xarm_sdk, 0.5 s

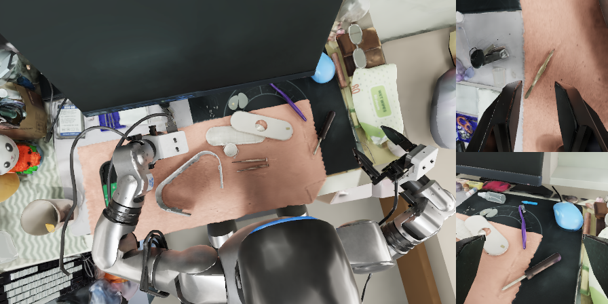R 163 -271 177, 88 40 -26, 39 -92 -8, 82. L 275 193 93, 25 -21 -95, -97 2 -26, 26. Camera 165 55 750, 8 -2 -100, -22 -98 0
right.set_servo_cartesian([162.8, -271.2, 177.2, -162.3, -73.9, 5.9])
right.set_gripper_position(850)
left.set_servo_cartesian([275.2, 192.8, 92.5, -164.6, -11.4, -94.2])
left.set_gripper_position(275)

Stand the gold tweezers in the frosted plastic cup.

left.set_servo_cartesian([282.5, 184.7, 50.0, -173.6, -1.7, -107.9])
left.set_gripper_position(268)
